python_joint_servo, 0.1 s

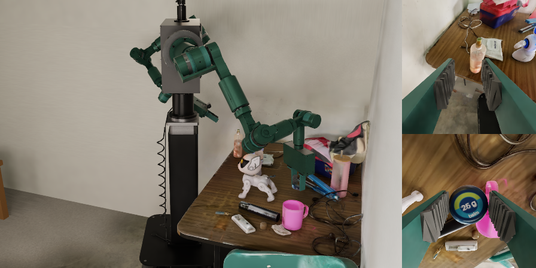R joints -71 55 70 -94 39 95 10, 459 -365 148, 8 3 -100, 40 -92 0, 44. L joints 144 96 -53 -99 108 47 -102, 146 304 214, 82 0 -57, 0 -100 0, 30. Torso joints 30. Base. Camera 53 -1921 936, 1 94 -34, 100 -1 0
right.servo_j([-1.239, 0.956, 1.228, -1.638, 0.682, 1.658, 0.182])
right.gripper.move(0.044)
left.servo_j([2.515, 1.684, -0.927, -1.735, 1.878, 0.816, -1.782])
left.gripper.move(0.030)
torso.move(0.030)
base.move(0.000, 0.000, 0.000)

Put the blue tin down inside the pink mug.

right.servo_j([-1.316, 0.858, 1.283, -1.679, 0.757, 1.666, 0.167])
right.gripper.move(0.030)
